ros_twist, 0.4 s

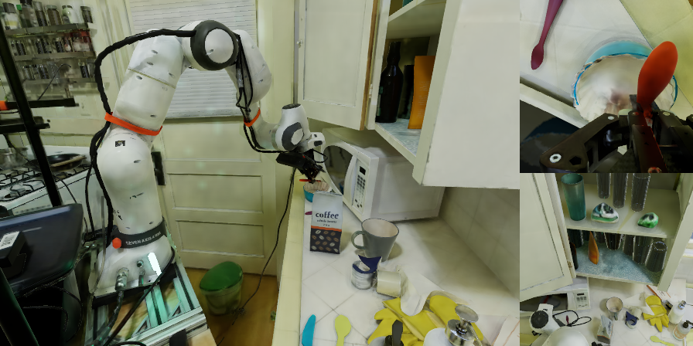R 666 88 93, 36 4 -93, -20 98 -3, 9. Camera 6 -685 529, 44 82 -37, 88 -48 -4

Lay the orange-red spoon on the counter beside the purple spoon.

twist: {linear: {x: -0.048, y: -0.118, z: -0.004}, angular: {x: 0.00, y: -0.16, z: -0.37}}
gripper: {position: 0.000}
